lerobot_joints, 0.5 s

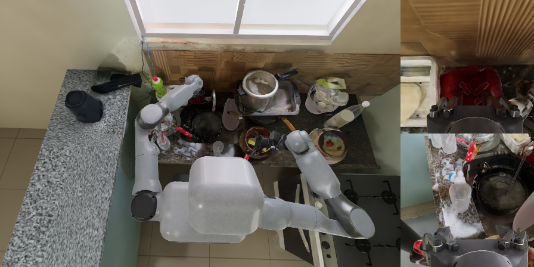R joints 52 -11 -86 122 40 -31 -64, 334 -233 167, 16 59 -79, 97 -26 0, 88. L joints 149 82 -92 -46 -150 40 -43, 722 63 57, 37 0 -93, -2 -100 -1, 36. Camera 13 9 1197, 35 1 -94, 3 -100 -1
{"right_j1.pos": 52.5, "right_j2.pos": -10.7, "right_j3.pos": -85.6, "right_j4.pos": 122.0, "right_j5.pos": 39.7, "right_j6.pos": -30.9, "right_j7.pos": -64.2, "right_grip.pos": 99, "left_j1.pos": 149.2, "left_j2.pos": 82.3, "left_j3.pos": -91.6, "left_j4.pos": -45.7, "left_j5.pos": -150.1, "left_j6.pos": 40.1, "left_j7.pos": -42.6, "left_grip.pos": 40}

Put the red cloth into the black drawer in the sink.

{"right_j1.pos": 52.5, "right_j2.pos": -10.7, "right_j3.pos": -85.6, "right_j4.pos": 122.0, "right_j5.pos": 39.7, "right_j6.pos": -30.9, "right_j7.pos": -64.2, "right_grip.pos": 100, "left_j1.pos": 147.7, "left_j2.pos": 81.4, "left_j3.pos": -92.1, "left_j4.pos": -47.4, "left_j5.pos": -150.7, "left_j6.pos": 39.9, "left_j7.pos": -43.6, "left_grip.pos": 0}
